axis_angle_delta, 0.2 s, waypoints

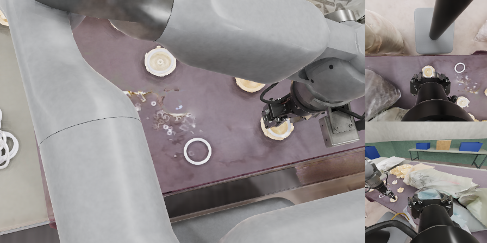R 300 -428 234, 73 34 -59, 41 -91 -2, 88. L 284 -101 29, 9 0 -100, 1 100 1, 45. Camera 49 193 844, 32 -14 -94, -25 -97 6

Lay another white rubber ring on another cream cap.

left position: 0.0 0.0 0.0; rotation: -0.83 -0.10 0.55 0.1; gripper: 6.0
